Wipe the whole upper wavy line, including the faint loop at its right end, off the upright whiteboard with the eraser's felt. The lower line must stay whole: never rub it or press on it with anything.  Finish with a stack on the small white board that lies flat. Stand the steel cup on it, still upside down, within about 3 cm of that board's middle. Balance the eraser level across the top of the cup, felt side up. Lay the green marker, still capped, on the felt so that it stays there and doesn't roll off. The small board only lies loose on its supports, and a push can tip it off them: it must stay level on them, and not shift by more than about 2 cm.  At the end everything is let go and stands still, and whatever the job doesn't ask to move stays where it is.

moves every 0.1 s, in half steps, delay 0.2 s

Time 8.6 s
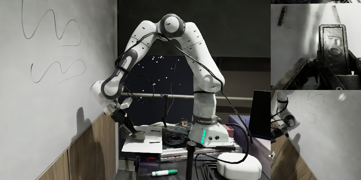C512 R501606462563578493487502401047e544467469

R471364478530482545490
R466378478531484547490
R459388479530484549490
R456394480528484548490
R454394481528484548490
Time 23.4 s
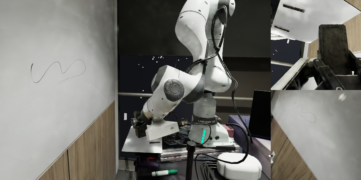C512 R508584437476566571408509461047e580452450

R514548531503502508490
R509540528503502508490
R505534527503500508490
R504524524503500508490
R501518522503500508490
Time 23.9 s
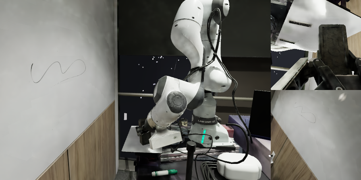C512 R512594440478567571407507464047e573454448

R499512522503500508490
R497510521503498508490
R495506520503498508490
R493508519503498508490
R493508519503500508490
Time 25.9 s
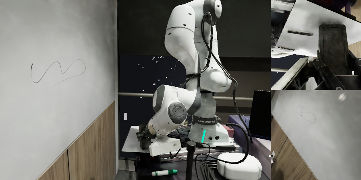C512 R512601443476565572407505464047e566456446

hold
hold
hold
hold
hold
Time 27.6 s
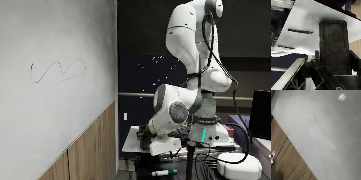C512 R513601443476565572407505464059e566456447

R498508495
R495506496
R494504495
R495502496
R497500497
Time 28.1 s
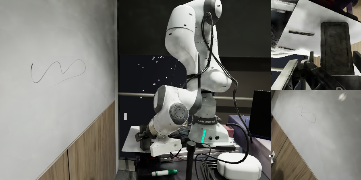C512 R513602443476565572407505464071e565457446

hold
hold
R506480483500500500507
R513460467500500500507
R516420448496502500515
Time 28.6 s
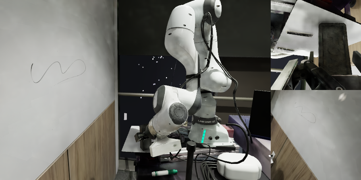C512 R512602442476565572407505464072e566456446

R520382439493502497510
R496354471480504495508
R475342511468506492500
R469356556460510492500
R473378587451510491500
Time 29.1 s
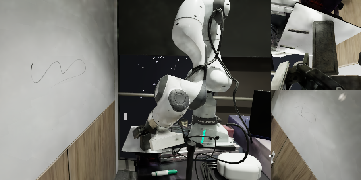C512 R512591432478571567406504466089e577453449

R493412605451510491500
R512438607453508491500
R525466575468504494500
R534482569471502495500
R539492567471504495500
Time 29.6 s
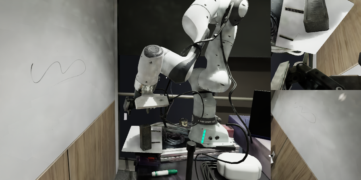C512 R504571446488588547404501473089e603450462

R545498578468504494500
R547500588468506494500e595530546
R551502590468506494500e595534542
R553504586467504496500
R552506582467504496500
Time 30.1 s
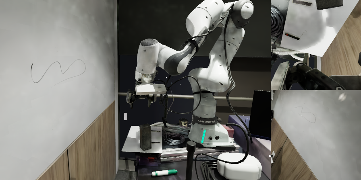C512 R508569461493595532403500477089e616453469

R551506579467504496500
R553506575467504496500
R555506572468504498500
R558508569469506496500
R562508566470506497500
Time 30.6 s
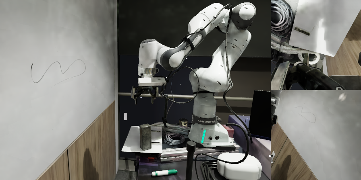C512 R514570479497599515402500481089e626457475

R568508562471506495500
R571508560473506496500
R576508555476506495500
R579508552476506495500
R583508550478506496500
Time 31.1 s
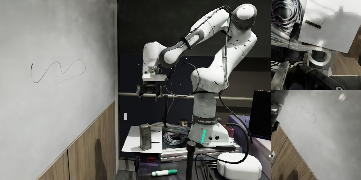C512 R523573495499600500401499486089e633460475

R585508549479506497500
R586508547484506497500
R589508546486506498500
R591510542488504497500
R593510541490504498500
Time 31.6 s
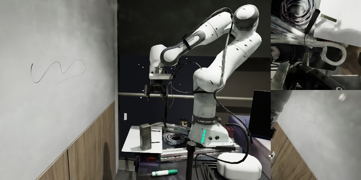C512 R535576506500599488400499493089e639463472

R593510537490506498500
R594510535489506499500
R593512532489506499500
R593512532491504500500
R591516531492504498500
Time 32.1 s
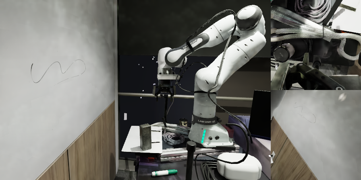C512 R551579516501598482400500498089e643466467

R591518531492504498500
R590524529492504498500e515514478
R590530529492504498500e509508486
R589538526490504498500
R588544523490502498500
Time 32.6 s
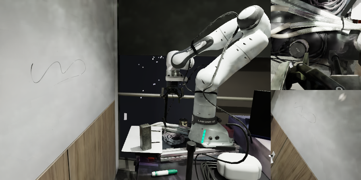C512 R565584523499598479400500503089e645467462

R584550524493502497500
R576552522
R556542517
R545542512
R535540510499498497500
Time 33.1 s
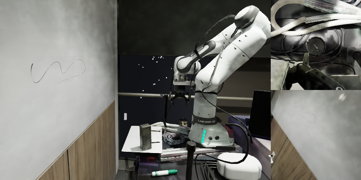C512 R579592528498597474400500507089e645467463

R530540507
R522536504e487490533
R514524502e494496528
R510520502
R505516504
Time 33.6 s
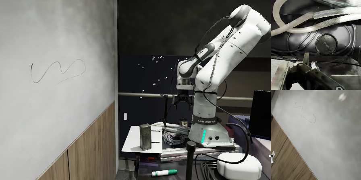C512 R585600529498597474400500508089e641465466

R505518504
R505520504
R505514503
R505514503
R505514503e500502520
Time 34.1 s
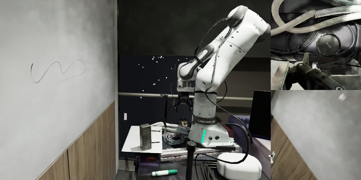C512 R586603529498597474400500507089e640464469

R505510504e503504517
R503506503
hold
hold
hold
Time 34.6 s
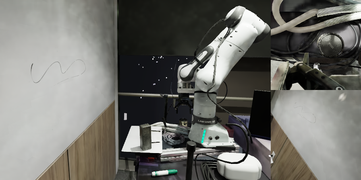C512 R587605529499597474400501506089e640464471

hold
hold
hold
hold
hold
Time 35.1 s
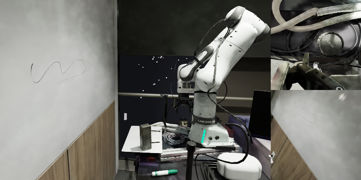C512 R587605529499597474400501506088e640464472

R499518493
R497536488
R497548483497502501500
R498550481
R499546482
R501530487
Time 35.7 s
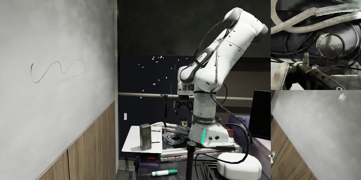C512 R586610528498596473400499506088e640464476

R504524491
R503522493e491500520
R504522491e498504519
R501518494
R498516495
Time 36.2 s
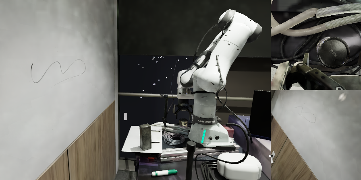C512 R586615526499596472400500506088e637464483

R495516496
R495514496
R496512498
R497508501
R498504504e507506503
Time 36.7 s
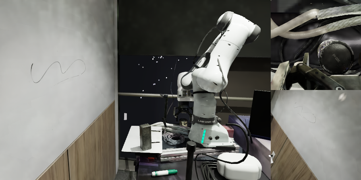C512 R586618525499596472400501506088e637465486

R498502504e507504499
R498500504
R497500503502502501460
R495498502502502501460
R495498502502500501460
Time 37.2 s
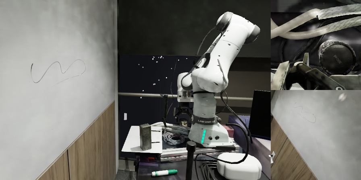C512 R587619525500596473400501506087e637466487

R495498502501500503460
R495498502501500503460
R496498500499500502460
R496498500499500502460
R496498500499500502460
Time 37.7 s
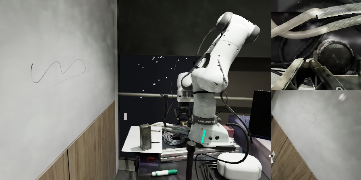C512 R587619525500596473400501506058e637466487

R496498500
hold
hold
R504500500
R507500499
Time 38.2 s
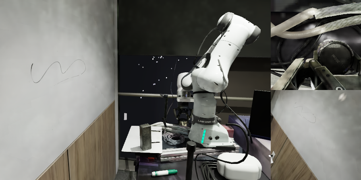C512 R585619525498596473400500506058e638466487

R507500499
R505500498
R505500498
R506500496
R506500496
R505500498
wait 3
R500486500
R500474500
R500460500
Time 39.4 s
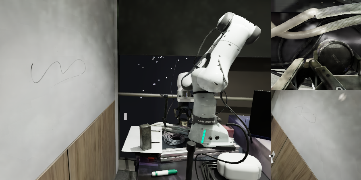C512 R586619525499596473400501506058e638466486

R499454493
R493424490
R487396490
R470372488499500506490
R453358487500500509490
